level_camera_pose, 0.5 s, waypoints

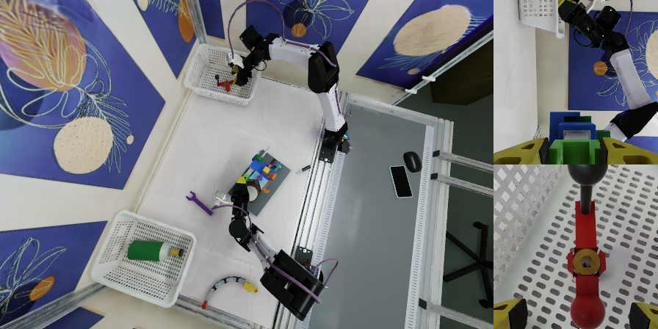R -66 753 613, -68 72 -11, -14 1 99, 54. L -21 694 102, 8 0 100, -3 -100 0, 28. Camera 847, -1 97 23, 100 1 0
R483688403432572489486501599054 L495674276508500600497400500028

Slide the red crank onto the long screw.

R483688404431572491486500599054 L495673276509500600496400500000
